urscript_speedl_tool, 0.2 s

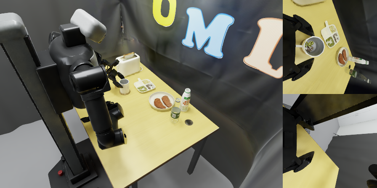R -417 915 846, -87 45 21, 23 0 97, 92. L -139 884 1162, 70 71 -11, -13 -2 -99, 92. Camera 962, 0 65 76, 100 0 0

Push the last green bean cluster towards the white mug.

speedl(in_tool([0.000, 0.000, 0.000, 0.00, 0.00, 0.00]), a=5) # right
rq_move(0) # right
speedl(in_tool([0.001, -0.003, -0.234, 0.01, 0.00, 0.01]), a=5) # left
rq_move(0) # left
